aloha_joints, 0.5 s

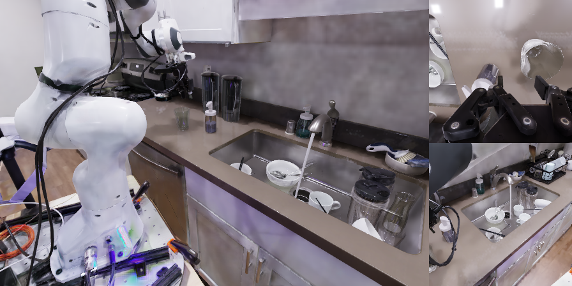R joints 50 18 -6 -102 -11 122 44, 488 433 190, 15 -10 -98, -13 98 -12, 55. Camera -22 -492 468, 53 71 -46, 80 -60 -1
[0.880, 0.319, -0.103, -1.774, -0.193, 2.134, 0.763, 0.63]

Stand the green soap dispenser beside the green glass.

[0.832, 0.129, -0.146, -2.010, -0.266, 2.284, 0.705, 0.63]
